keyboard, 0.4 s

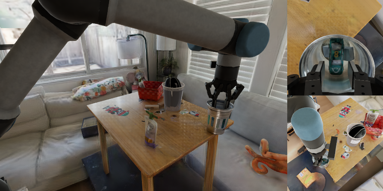R 297 273 555, -1 100 0, 98 1 -21, 32. Camera 398, -1 38 92, 100 2 0

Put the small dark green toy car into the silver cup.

> r24 x1
